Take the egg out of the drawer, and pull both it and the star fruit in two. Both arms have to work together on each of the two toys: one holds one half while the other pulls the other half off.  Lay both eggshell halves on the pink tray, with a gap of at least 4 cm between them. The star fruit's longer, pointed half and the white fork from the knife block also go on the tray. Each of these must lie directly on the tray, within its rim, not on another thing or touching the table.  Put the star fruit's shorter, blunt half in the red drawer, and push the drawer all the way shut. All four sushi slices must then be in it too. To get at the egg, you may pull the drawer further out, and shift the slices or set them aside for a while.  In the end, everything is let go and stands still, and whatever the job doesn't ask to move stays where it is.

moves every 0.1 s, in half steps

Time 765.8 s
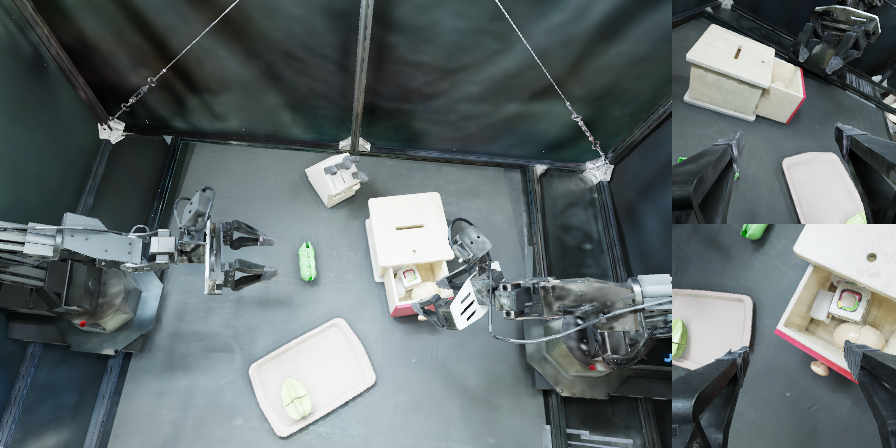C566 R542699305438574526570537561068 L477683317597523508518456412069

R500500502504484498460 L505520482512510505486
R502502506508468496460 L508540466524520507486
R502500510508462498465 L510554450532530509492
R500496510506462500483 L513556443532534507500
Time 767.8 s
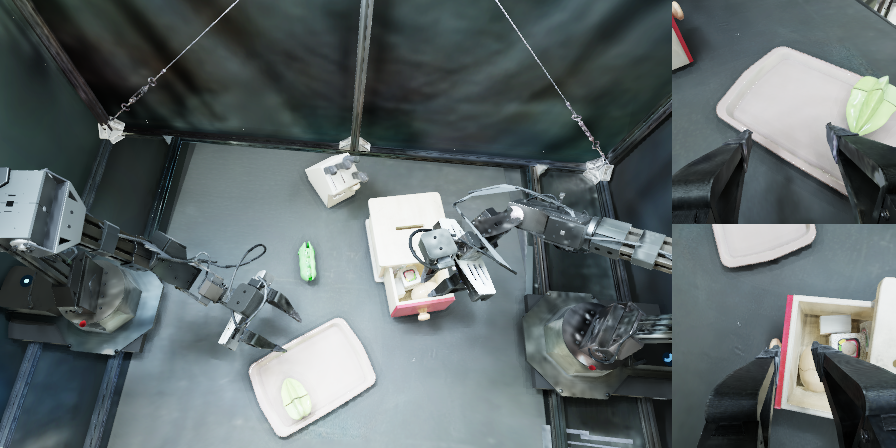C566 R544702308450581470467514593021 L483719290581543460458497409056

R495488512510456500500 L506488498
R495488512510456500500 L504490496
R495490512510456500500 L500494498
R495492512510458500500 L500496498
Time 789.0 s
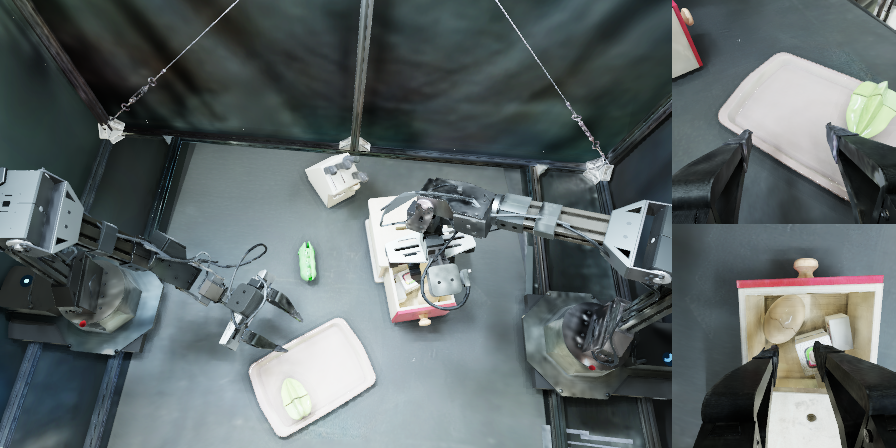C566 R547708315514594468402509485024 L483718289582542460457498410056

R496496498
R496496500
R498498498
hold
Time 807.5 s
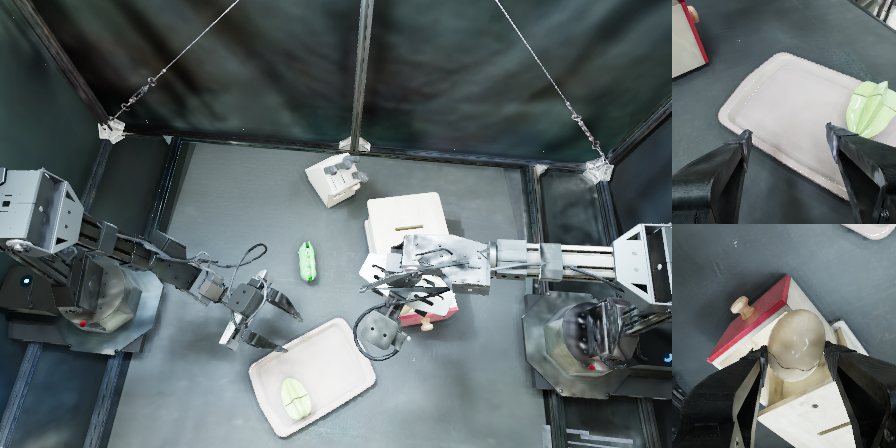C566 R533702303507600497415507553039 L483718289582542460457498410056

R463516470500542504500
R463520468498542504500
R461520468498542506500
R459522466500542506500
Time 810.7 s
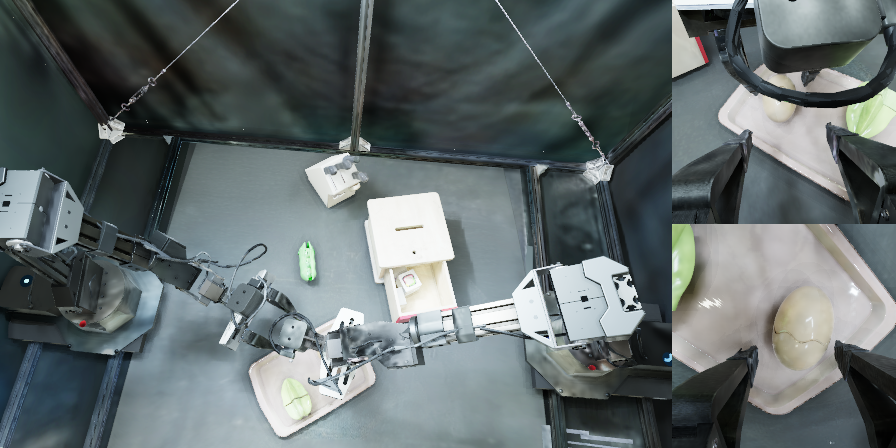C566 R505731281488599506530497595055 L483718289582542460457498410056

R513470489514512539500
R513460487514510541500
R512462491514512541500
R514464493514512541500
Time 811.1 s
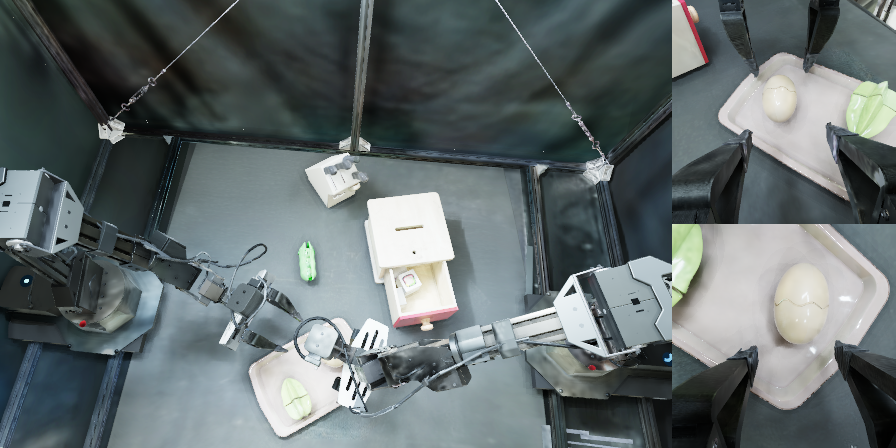C566 R508727279467593517540497592055 L483718289582542460457498410056

R514464493516510541500
R514464491516508541500
R508472494513502527500
R502482500509496512500
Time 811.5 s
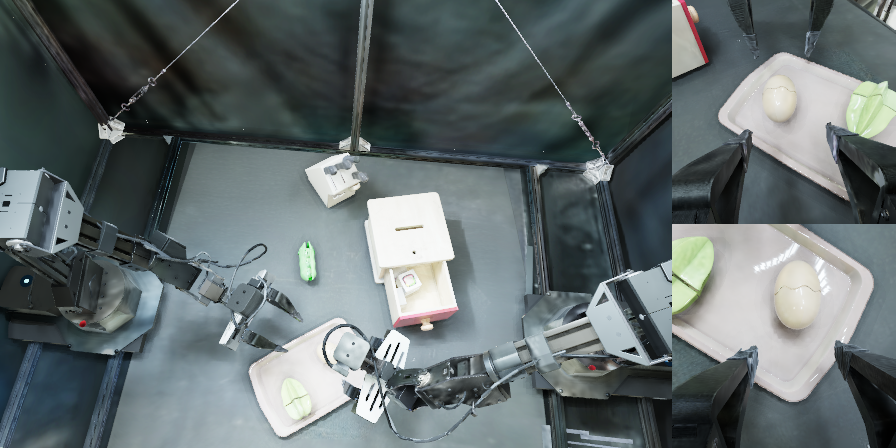C566 R510724277451583526546498589055 L483718289582542460457498410056

R498486504504498504500
R498488506
R498488504
R496488506
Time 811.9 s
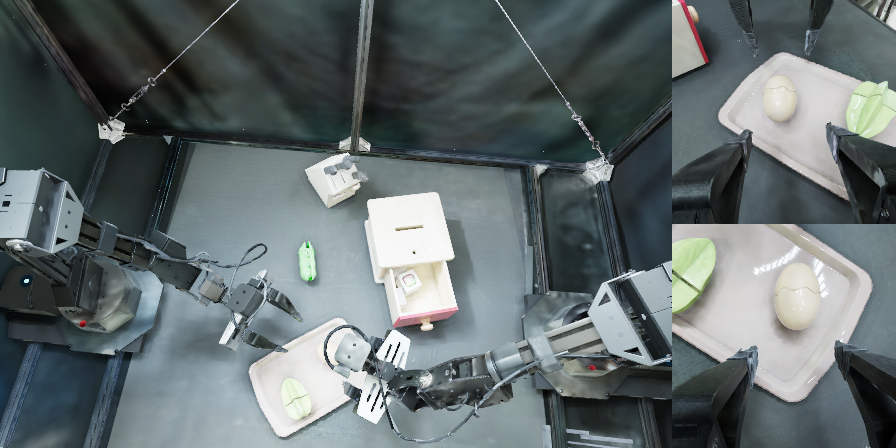C566 R510723277451583527545498589055 L483718289582542460457498410056

R498492504
R498494504
R498496504
R498498504
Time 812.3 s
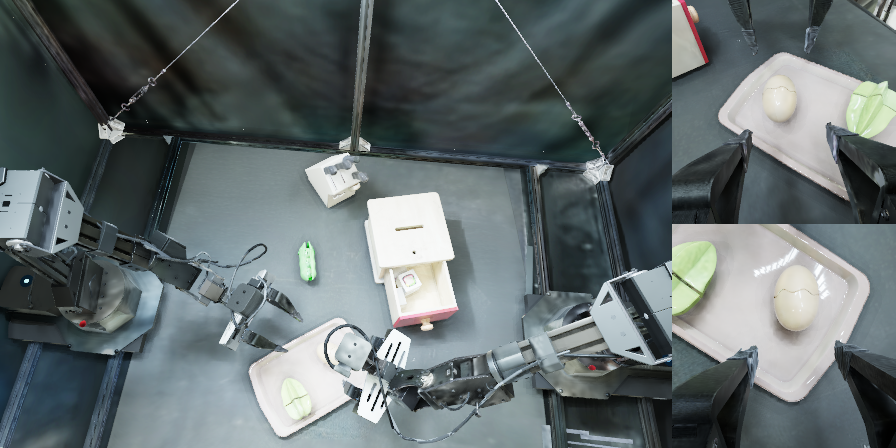C566 R510723277450582527545498589055 L483718289582542460457498410056

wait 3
R492504506500504500500 L522518493500506500500
R488508509500508500500 L545540486500510500500
R488508509500508500500 L545534488500510498500
R486516509500508500500 L547534486500510498500
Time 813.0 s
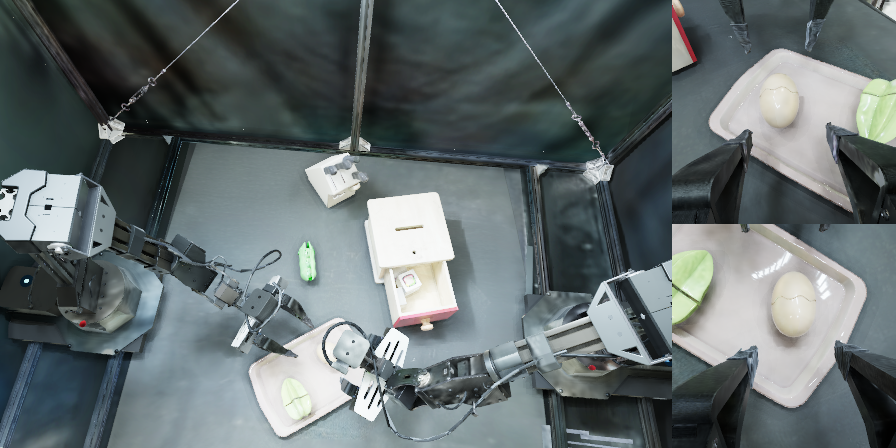C566 R508723278450582528548498588055 L489723287579542456453497412056

R484518509500510500500 L551530484502510496500
R486518509500508498500 L545526484502508498500
R486520509500508498500 L539520482500506498500
R486522509500506498500 L535514482
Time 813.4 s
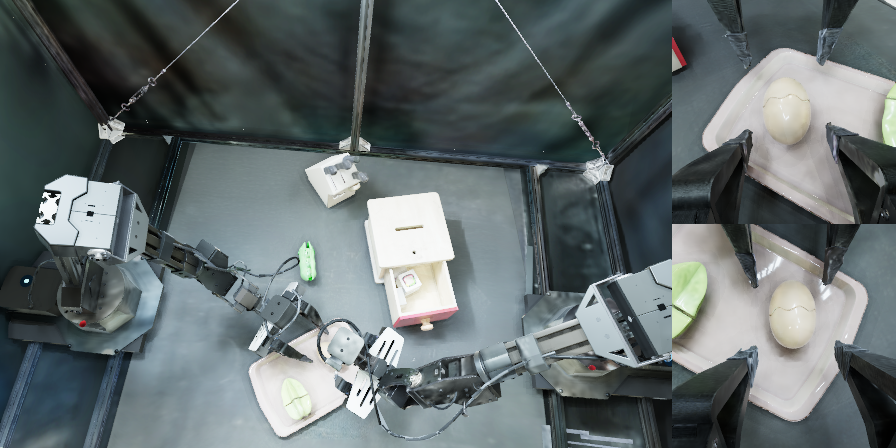C566 R506725280452582531551498586055 L496729285578542454450497413056

R486522507 L531512481
R488520507 L525506483
R488522505 L516502491
R488520505 L510498494
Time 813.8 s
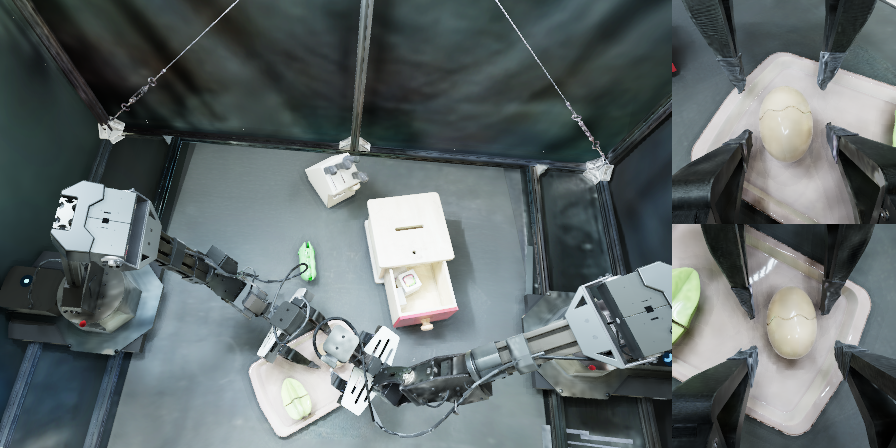C566 R505727281452582531552498585055 L499730283578542453449497414056

R488520505 L506498498
R490522504 L506496498
R488522503 L506496498
R490520504 L504496498
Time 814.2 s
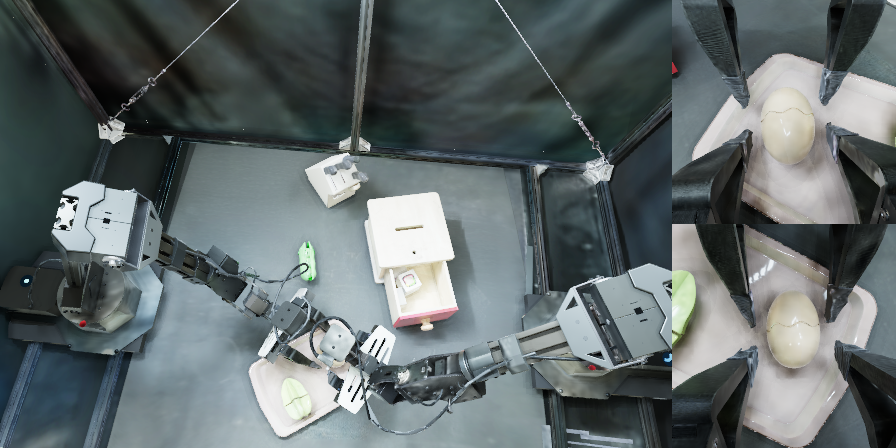C566 R503729282452582531552498585055 L499730283578542453450497414056

R492514504 L502496498
R494510502
R496510500 L502498498500500498494
R496508500 L502496498500500498494
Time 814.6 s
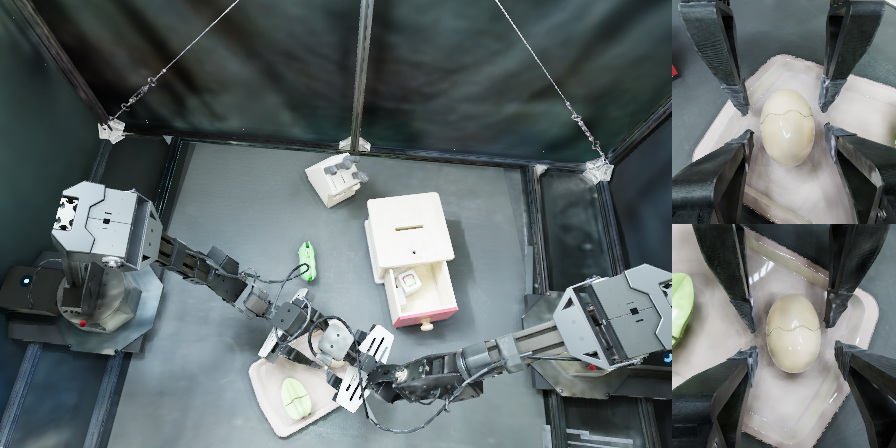C566 R503730282452582531552498585055 L500730283578542453449498414052

R498508500 L500498500500500500488
R498508500 L500500500500500500488
R498506500 L500498500500500500488
R498504500 L500500502500500500488
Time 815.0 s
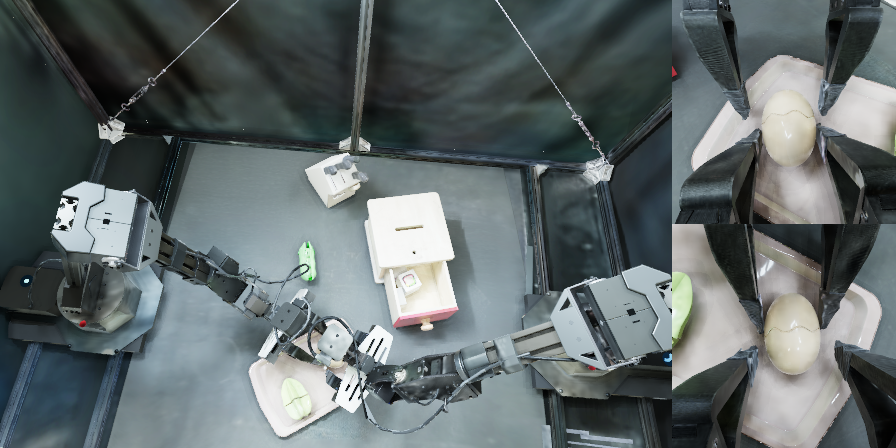C566 R503731282453582531552498585055 L500730283578542453449498414040

L500500500500500500488
L500500500500500500494
L500500500500500500494
R502500500500502500494 L500498500500500500494
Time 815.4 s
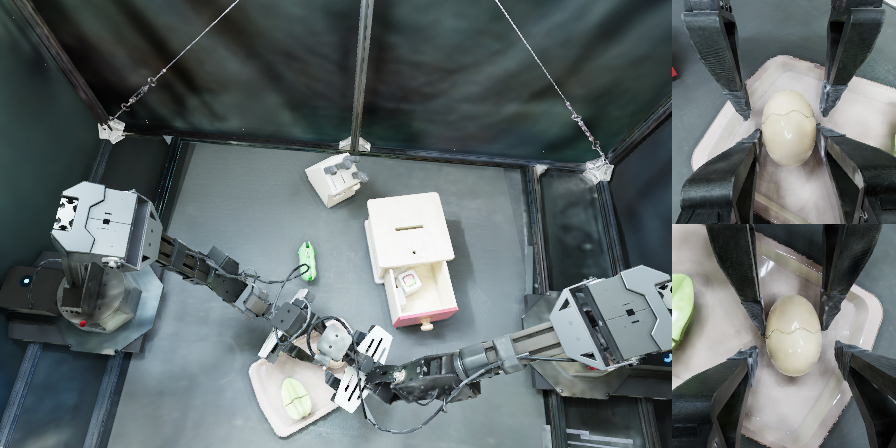C566 R502731282452582531553498585054 L500730283578542453449498414039

R502500500500502500494 L500500502500500500504
R502502500500502500488
R500502500500500500488
R500502500502500500488
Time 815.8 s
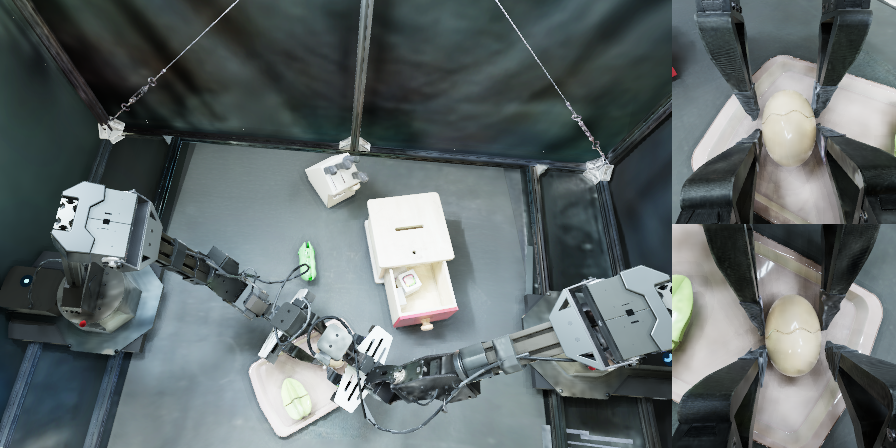C566 R502731282452582531553499585039 L500730283578542453449498414039

R502500500502500500488
R502500500500500500488
R502500500500500500488
R500500498500500500488
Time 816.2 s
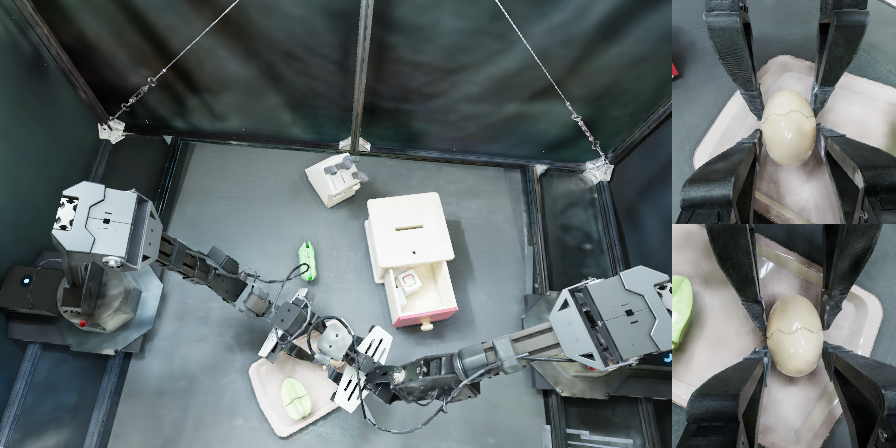C566 R502731282452582532553498585035 L500730283578542453449498414039

R502500500500500500494
R502500500500500500494
R500498498500500500494
R502500500500500500504
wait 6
R504498498 L494496502
R510496492 L488496505
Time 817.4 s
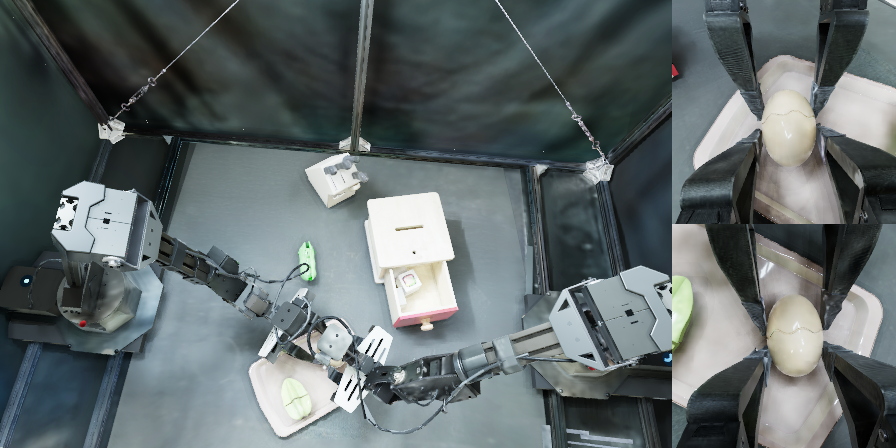C566 R502731282452582532553498585035 L500730283578541453449498414039

R514494491 L480494503
R519498487 L474496499
R517498487 L476498497
R511494484 L480500497
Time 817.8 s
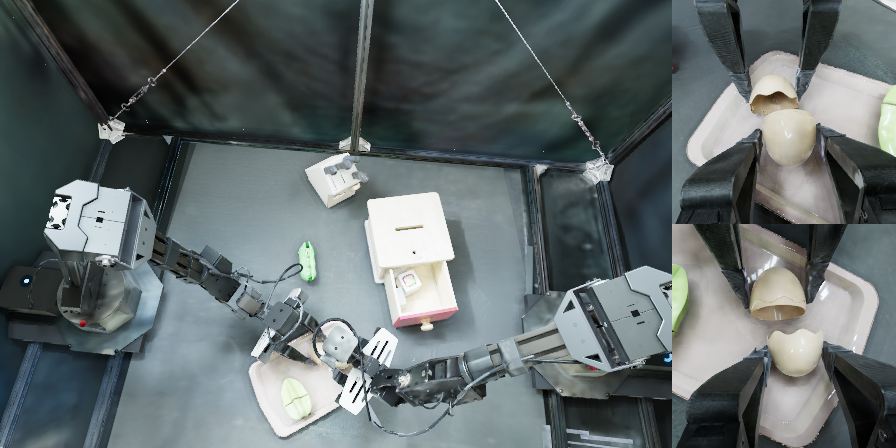C566 R505731281453582532554498584035 L496730283578542453449497414039

R511496482 L482500497
R511496480 L482500497
R511496480 L482500497
R509496482 L484500497
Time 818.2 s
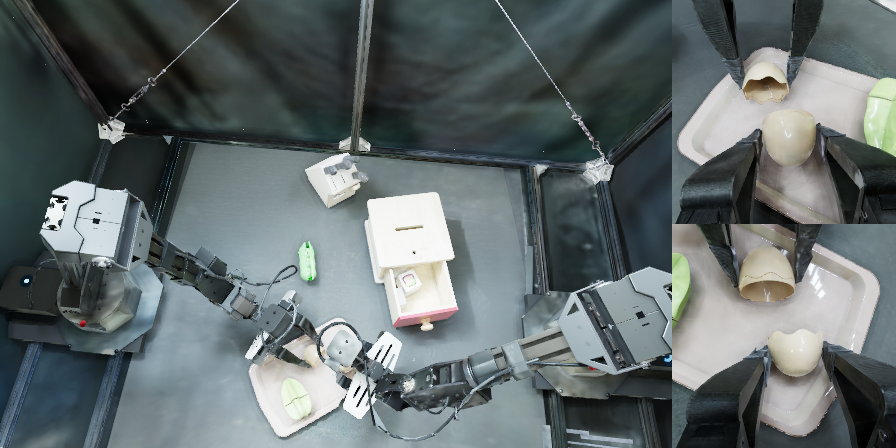C566 R506731280453582533554498584035 L493730282578541452449497414039

R505494486 L488500499
R502496490 L494500502
R502496490500498500520 L498500504502498500515
R502496490500498500520 L498500502502500500515
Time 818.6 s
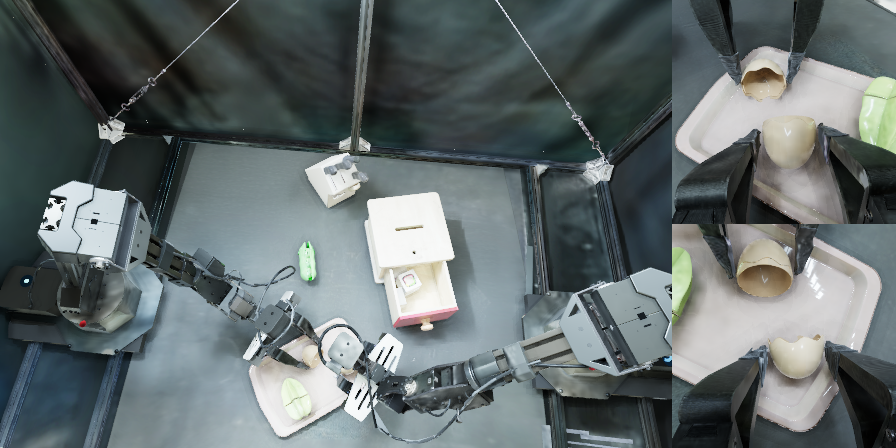C566 R507731279453582532554498584046 L493729281578541453449497414048

R502496492500498500514 L496502502502500500511
R498496496 L496502504
hold
hold
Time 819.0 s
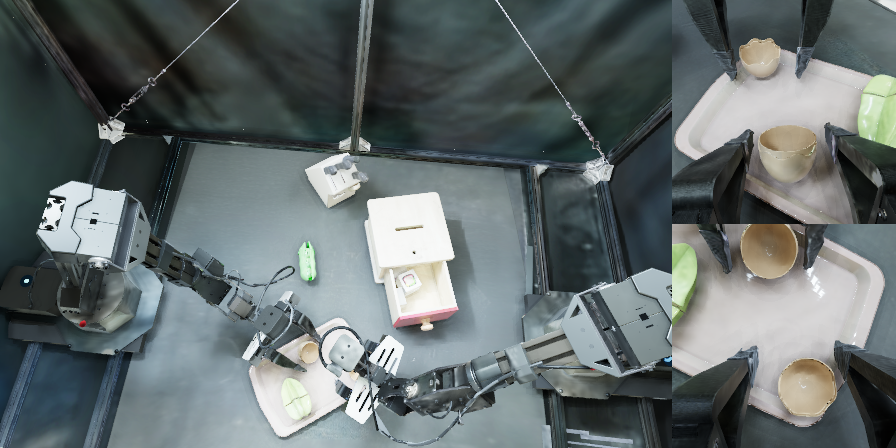C566 R507731278453582532554498584054 L492730281578542453449498414054

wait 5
R502460498 L494464504
R506422496 L490424506
R497422488502490498515 L484430509512498499510
R487444477504478494515 L479456513526496497510
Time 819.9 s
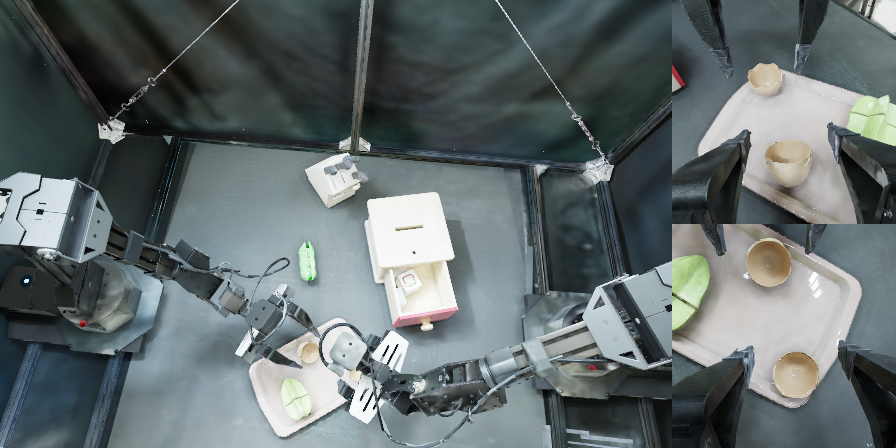C566 R508721278454583532549494587064 L490719283579542455450503414061

R481472471506468490509 L474486509536496500506
R475482469509464488500 L472496501542500502500
R471490469509462488500 L472502499542502504500
R473498469511462486500 L472504501542502508500
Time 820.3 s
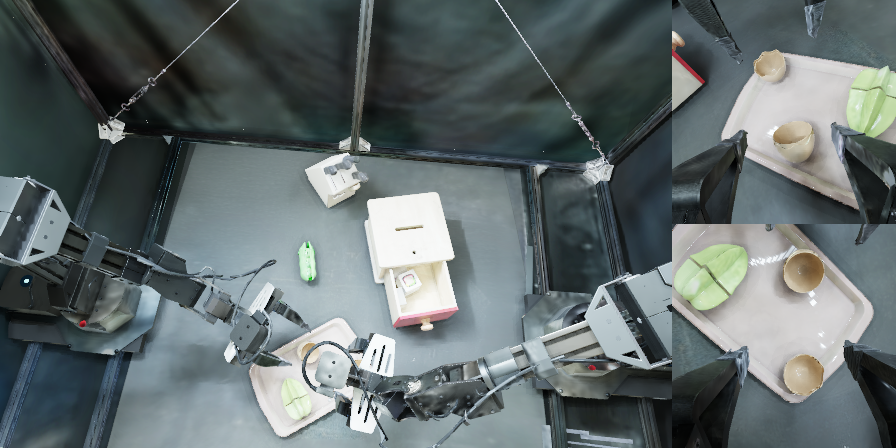C566 R505717273453585526527485595068 L486717284579552468449526418064

R473504469511462484500 L474504501540504512500
R473504467511462484500 L474504499539506516500
R473504467511462484500 L476504495535508522500
R473506467511462484500 L480500489529512525500
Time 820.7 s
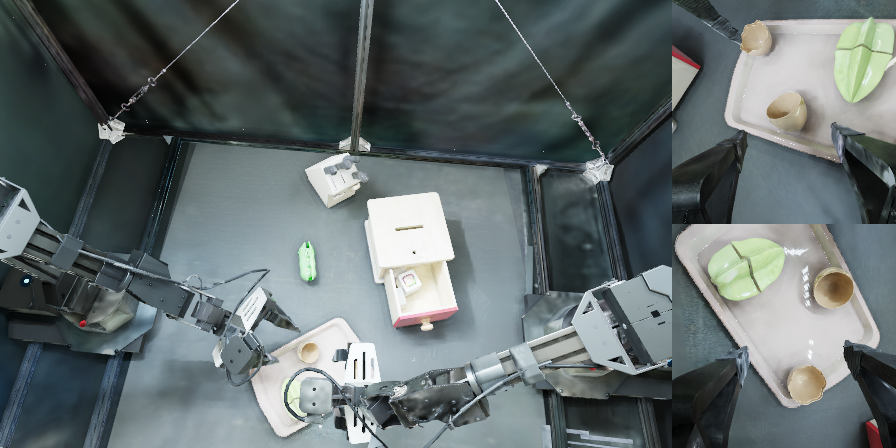C566 R501717269457587521500476597068 L480718285571567478441540430064

R473504467511462484500 L487498483519516531500
R473504467511462484500 L493498486513516531500
R481506477504476490500 L497498482503514524500
R481504477504476490500 L499498476489514528500
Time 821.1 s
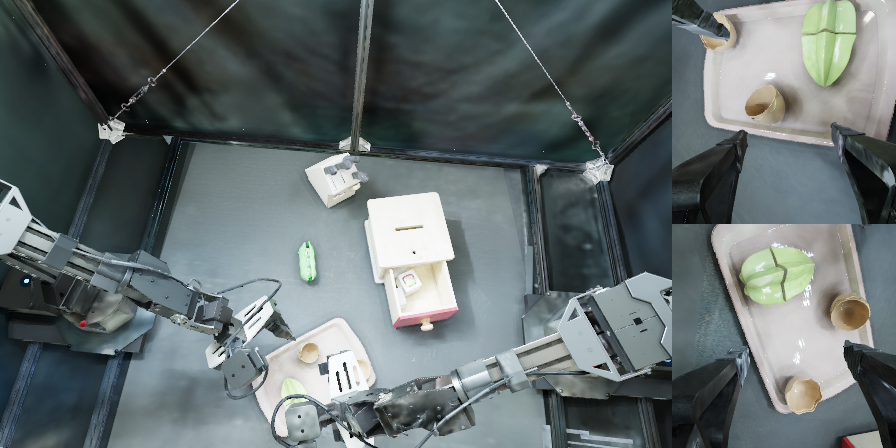C566 R498717265460590518477471593068 L477718282556580478426536443064

R479506475509470488500 L503498478485516531500
R475504473511464486500 L507500476479518531500
R475504471511462484500 L509500474473520529500
R477502473509462484500 L511502472467522525500
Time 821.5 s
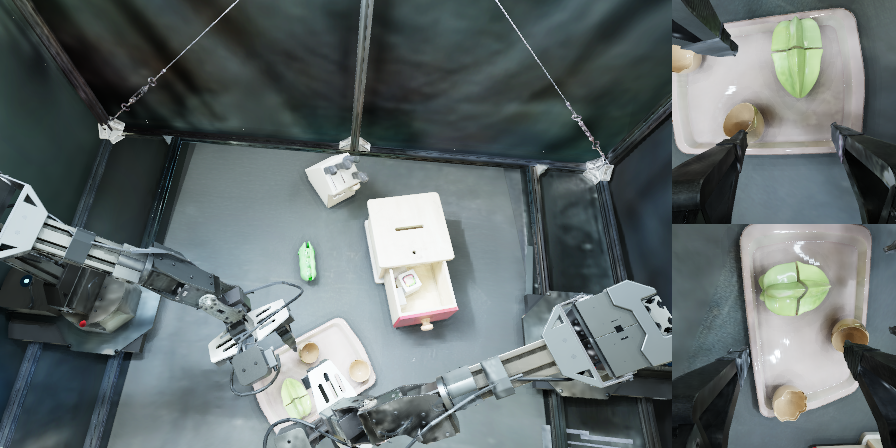C566 R495716262465592516453468582068 L476718278538584461414517452064

R479502473509462484500 L513500473463520520500
R481502475511462484500 L517498471459518514500
R481504475511460484500 L519498471457518512500
R483504477511460484500 L517498481470510507500
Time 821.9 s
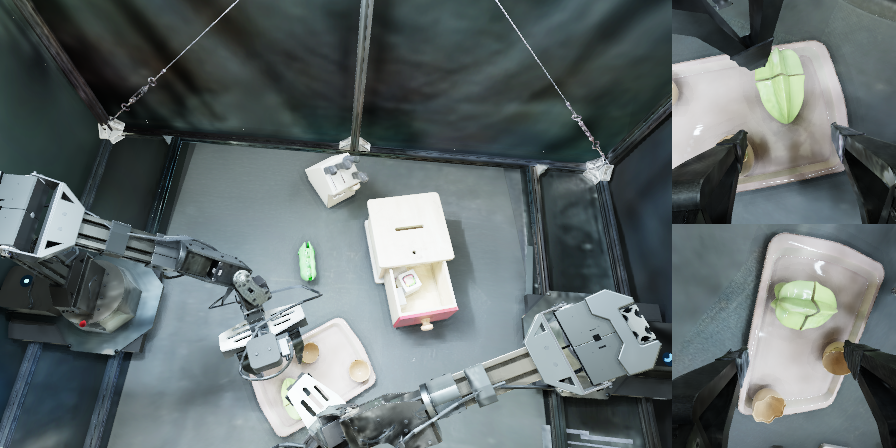C566 R493716259471595514430469565068 L478719274525576440408500462064

R483504479511462484500 L512498491484502503500
R483500481511462486500 L508496492492500502500
R485502483509462486500 L508498494
R487502483509460484500 L508498496
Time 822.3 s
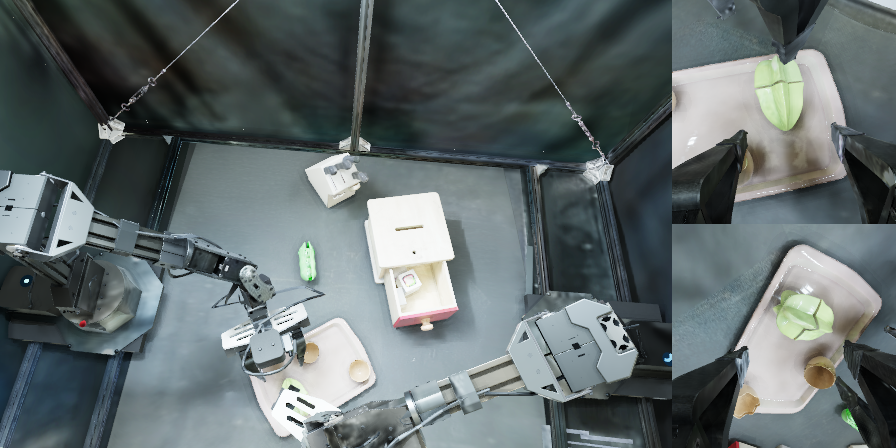C566 R490716257477596515414473542068 L478718273524573437407498462064

R489504487511462484500 L508498498
R491504488511462484500 L506498500
R490502490511460484500
R490502492511460484500
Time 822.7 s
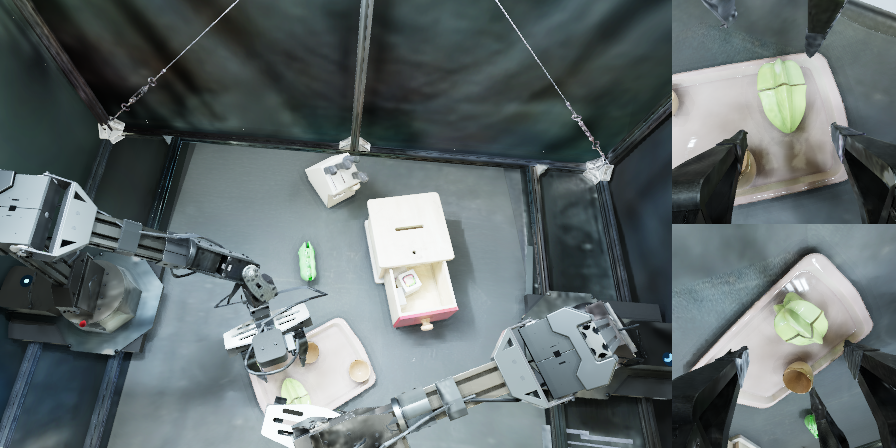C566 R489716257483597517403480517068 L479718273524573436407498462064

R492504492511462484500
R492504492511462484500
R492502494511460486500
R492502494511460486500
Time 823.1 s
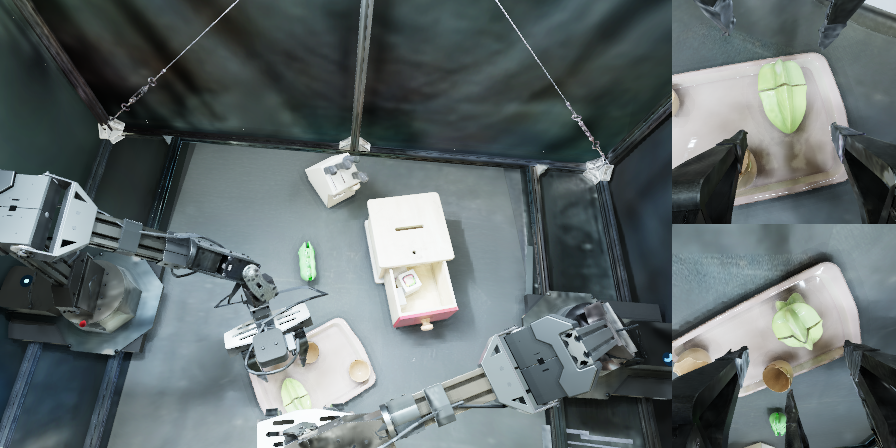C566 R488716257488597520401490490068 L479718273524573436407497462064

R492502496511460486500
R492504496513460485500
R492502496513462485500
R494502496508476490500
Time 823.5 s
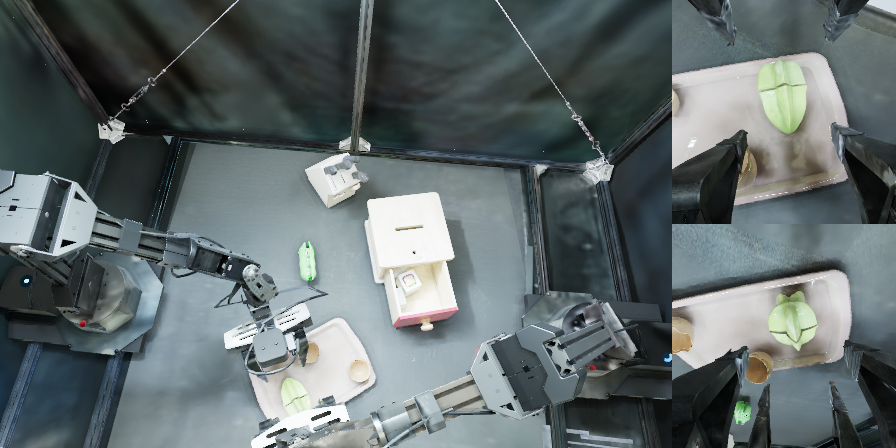C566 R487716257492597524406501467068 L479718273524573436407497462064

R496502492502490496500
R496502494
R498502494
R498502494
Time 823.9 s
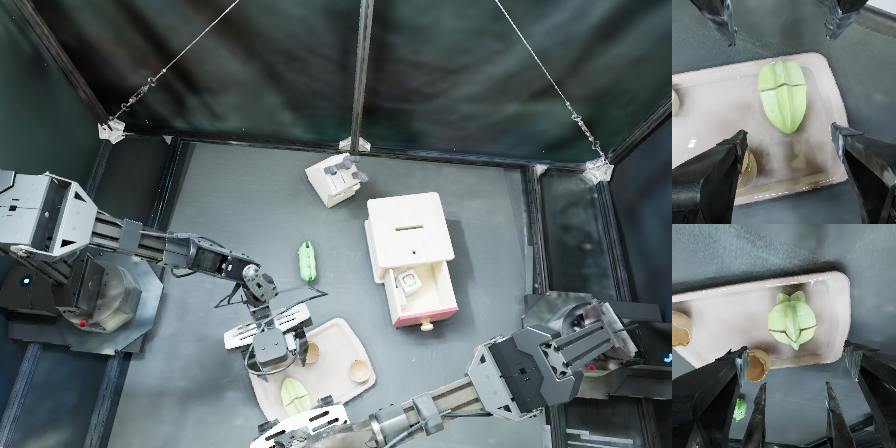C566 R487716257492597525407502465068 L479718273524573436407497462064

R498504494
R498502496
R498502498
R500502498
hold
